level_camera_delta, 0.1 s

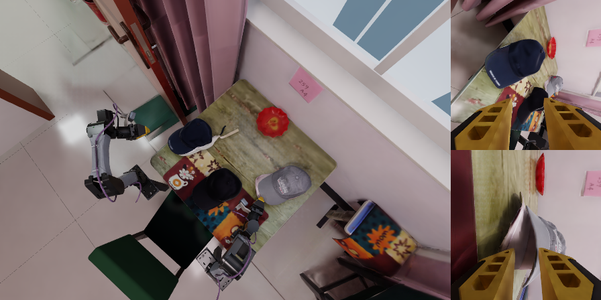R 178 1205 22, 43 26 87, 15 -97 21, 25. L -403 1016 348, 78 59 24, 60 -80 0, 36. Camera 1256, -1 97 24, 100 1 0

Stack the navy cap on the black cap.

R499476493501500496508 L504532498498505491499
